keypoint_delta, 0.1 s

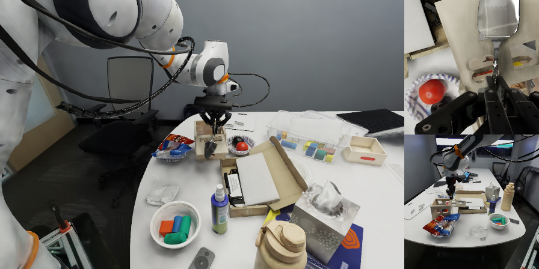R 36 436 714, -1 100 0, -97 -1 26, 9. Camera 602, -2 54 84, 100 5 0

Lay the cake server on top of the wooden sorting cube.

R502508501495500505513501500
